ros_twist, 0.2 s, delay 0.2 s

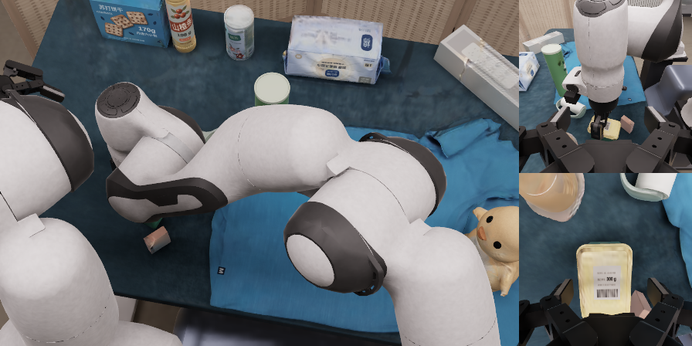R 367 299 79, -1 -1 -100, -29 -96 2, 85. L 362 432 321, -1 -87 -50, -100 1 0, 85. Camera -115 0 1237, 43 8 -90, 17 -98 0

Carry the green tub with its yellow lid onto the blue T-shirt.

right_twist: {linear: {x: -0.002, y: -0.001, z: 0.000}, angular: {x: 0.00, y: 0.00, z: 0.00}}
right_gripper: {position: 0.085}
left_twist: {linear: {x: 0.000, y: 0.000, z: 0.000}, angular: {x: 0.00, y: 0.00, z: 0.00}}
left_gripper: {position: 0.085}
